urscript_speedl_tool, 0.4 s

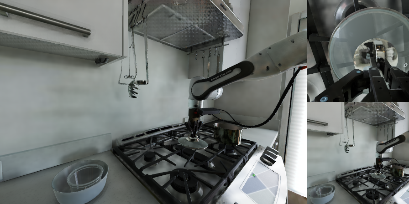R 247 262 713, -2 100 -1, -87 -2 -49, 13. Camera 373, 0 9 100, 100 -2 0

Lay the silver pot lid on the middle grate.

speedl(in_tool([0.002, 0.000, 0.026, 0.01, 0.02, 0.00]), a=5)
rq_move(255)
